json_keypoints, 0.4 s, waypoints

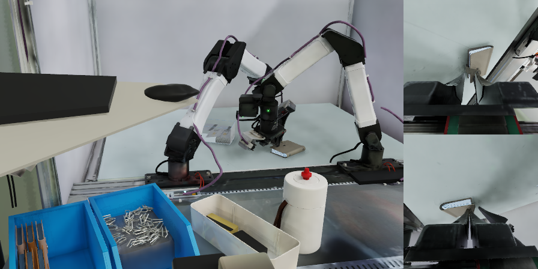R 181 -52 31, 29 -14 -95, 85 49 19, 0. L 225 -74 36, -34 -43 -84, -70 -48 53, 25. Camera -1033 393 534, 93 -14 -35, -15 -99 0
{"right": {"points": [146.2, -35.4, 144.9, 172.7, -57.3, 29.5, 189.7, -47.5, 33.3]}, "left": {"points": [265.4, -23.2, 136.9, 209.3, -85.0, 47.8, 240.6, -63.7, 24.4]}}

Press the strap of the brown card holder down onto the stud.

{"right": {"points": [145.2, -39.8, 134.1, 164.4, -61.9, 17.3, 181.7, -52.3, 20.0]}, "left": {"points": [266.5, -23.7, 137.3, 212.8, -85.1, 46.6, 244.2, -63.7, 24.3]}}
